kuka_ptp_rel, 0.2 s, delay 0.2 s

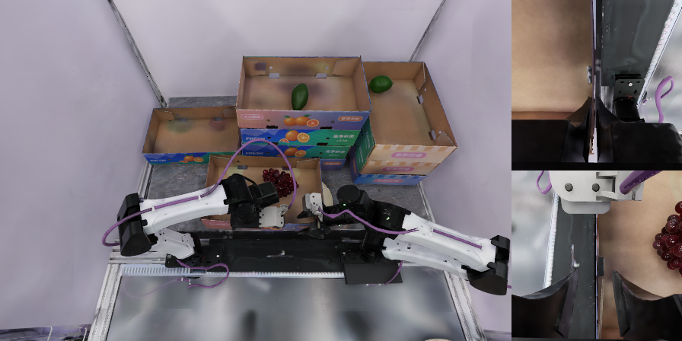R joints 61 36 28 -20 -23 -12, 63 -60 174, 4 90 -44, 100 -4 0, 46. L joints -70 76 63 -74 0 23, 78 133 149, 1 -5 -100, -100 5 -1, 3. Camera -180 47 955, 49 3 -87, -1 -100 -5

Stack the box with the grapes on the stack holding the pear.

R: PTP_REL {A1 0.44, A2 0.13, A3 -0.53, A4 0.99, A5 0.43, A6 0.15}
R: GRIP(46.3)
L: PTP_REL {A1 0.08, A2 -0.08, A3 -0.02, A4 0.12, A5 0.02, A6 0.14}
L: GRIP(0.0)
